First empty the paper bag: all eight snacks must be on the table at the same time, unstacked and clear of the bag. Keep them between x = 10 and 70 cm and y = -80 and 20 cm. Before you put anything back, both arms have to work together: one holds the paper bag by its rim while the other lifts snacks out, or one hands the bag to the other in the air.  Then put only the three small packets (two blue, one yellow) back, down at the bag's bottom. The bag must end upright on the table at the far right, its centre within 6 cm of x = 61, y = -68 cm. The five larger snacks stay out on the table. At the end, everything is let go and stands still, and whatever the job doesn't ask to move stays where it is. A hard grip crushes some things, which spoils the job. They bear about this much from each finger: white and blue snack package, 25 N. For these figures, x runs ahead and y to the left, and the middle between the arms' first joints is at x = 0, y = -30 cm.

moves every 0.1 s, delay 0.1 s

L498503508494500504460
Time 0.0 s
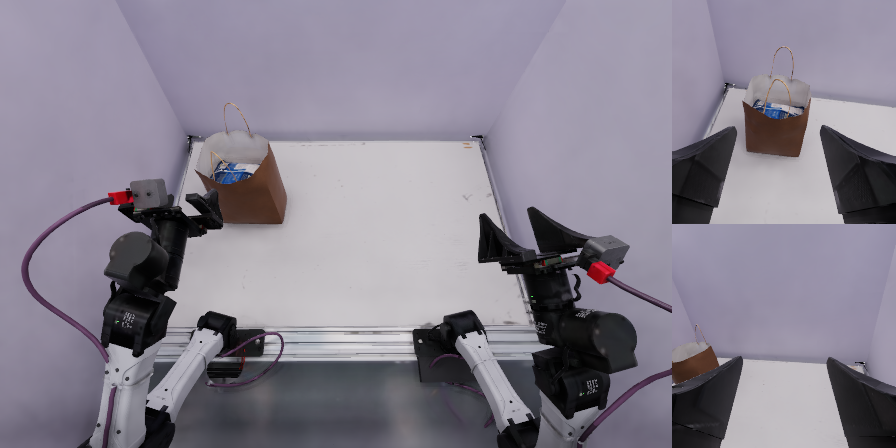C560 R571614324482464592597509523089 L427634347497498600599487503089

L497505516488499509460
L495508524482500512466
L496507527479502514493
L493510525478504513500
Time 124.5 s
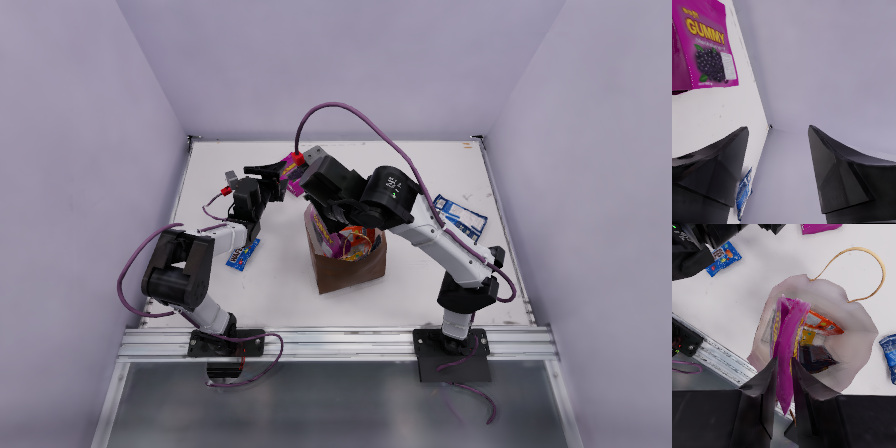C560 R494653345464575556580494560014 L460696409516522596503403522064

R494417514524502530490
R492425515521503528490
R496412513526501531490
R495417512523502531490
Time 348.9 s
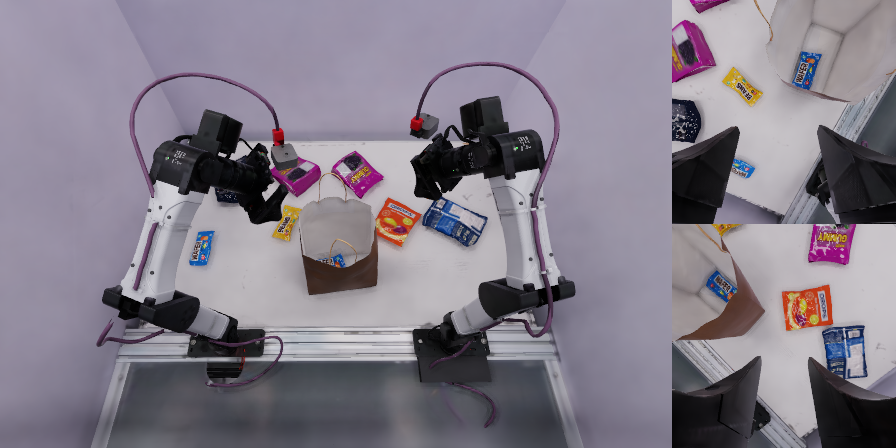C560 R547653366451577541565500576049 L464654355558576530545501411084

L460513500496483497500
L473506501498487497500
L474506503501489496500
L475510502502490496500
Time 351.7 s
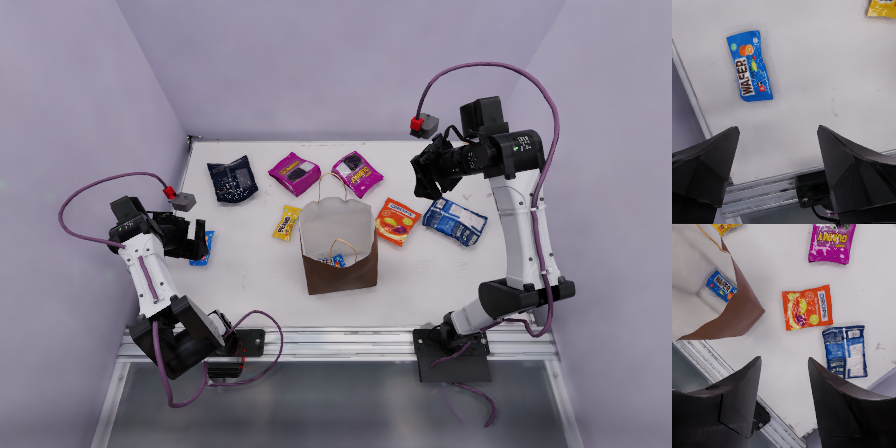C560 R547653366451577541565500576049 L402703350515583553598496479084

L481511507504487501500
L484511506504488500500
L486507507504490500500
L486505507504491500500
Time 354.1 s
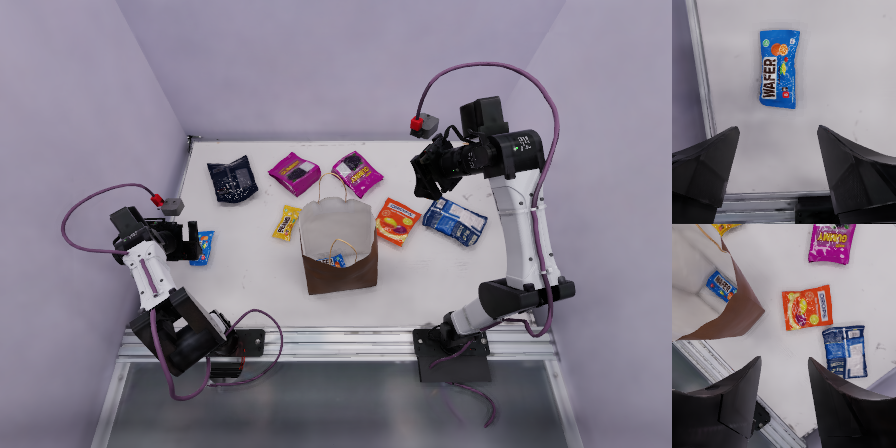C560 R547653366451577541565500576049 L394711352503581558600498498084

hold
L500513506
L500526513
L500538519500502500500
L499542522
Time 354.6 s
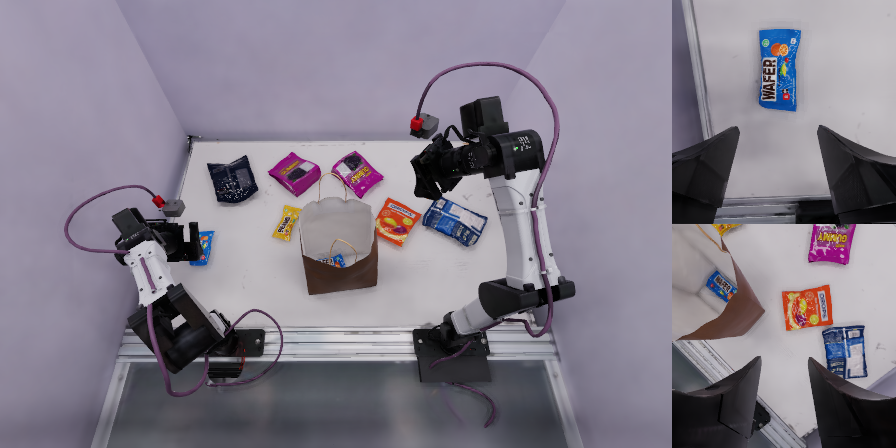C560 R547653366451577541565500576049 L394716353504582557600496498084

L496536525502501503500
L494528524504500505500
L493521521504500505500
L492517516504499506500
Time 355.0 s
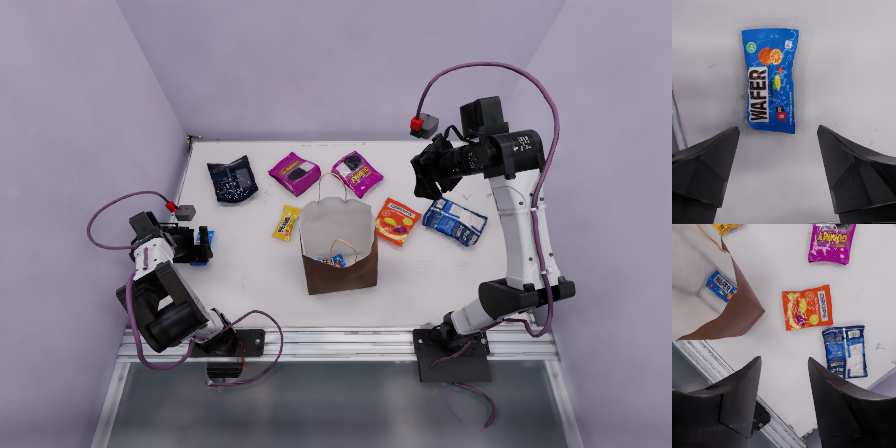C560 R547653366451577541565500576049 L395729357508583555600493495084

L493515513503499505500
L494510509502499505500
L495508507501499504500
L496507506501499504500
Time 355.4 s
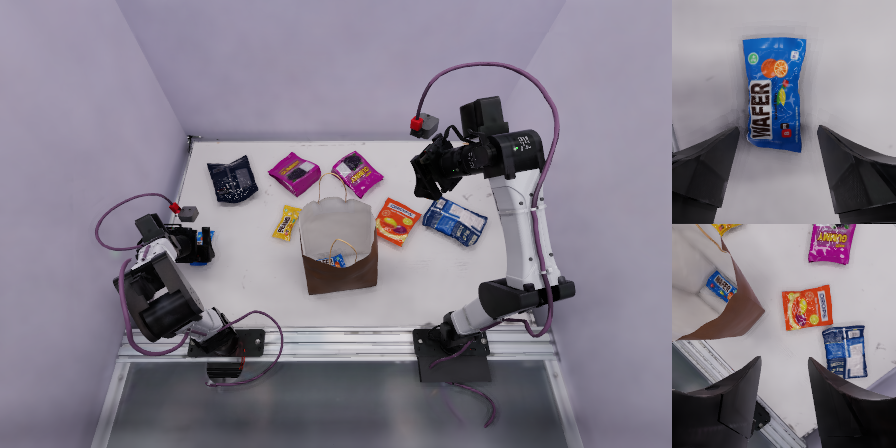C560 R547653366451577541565500576049 L394733360507582557600494495084

L497509504500499503500
L499511503500499503500
L498511503499499503500
L498510503500499503500
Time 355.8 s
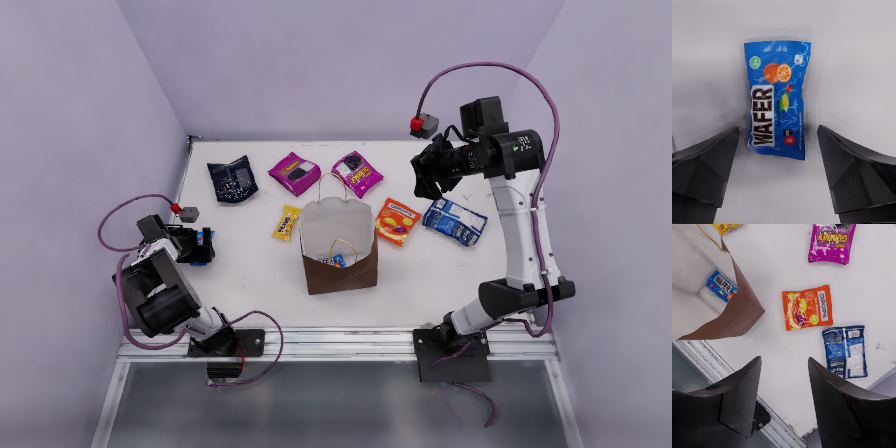C560 R547653366451577541565500576049 L394736361507581558600495495084

L497507503500499503500
L498504502500498503500
L498502502500498503495
L498501502500499503495
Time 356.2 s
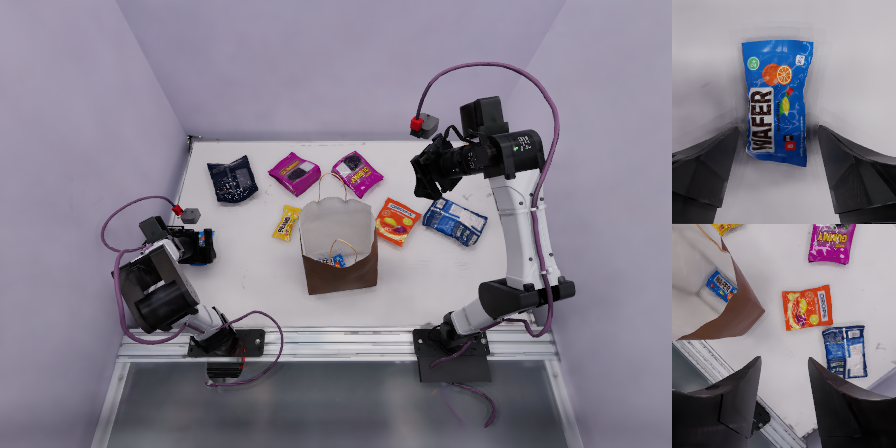C560 R547653366451577541565500576049 L394738361507581558600495495083

L499501501499499503490
L499501500499499503490
L499501500499499502490
L498501499499499502490
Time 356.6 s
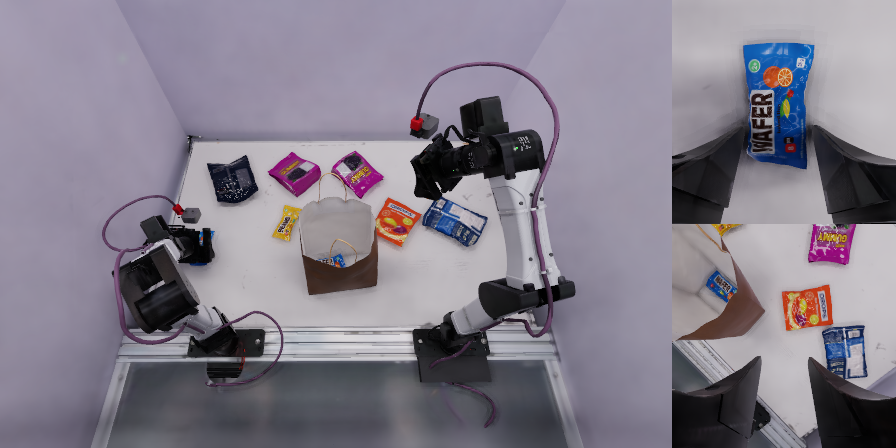C560 R547653366451577541565500576049 L394738362506582558600496496072

L498500500500499501490
L499500501500500501490
L500500501500500500490
L501500500500500500490
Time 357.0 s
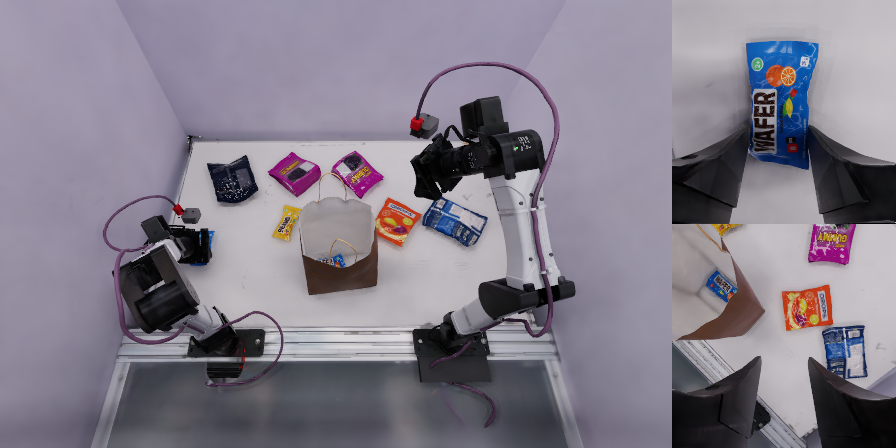C560 R547653366451577541565500576049 L393738361504582557600498497059

L501500500500500500490
L500500500500500500490
L500500500500500500490
L500499500500500500490
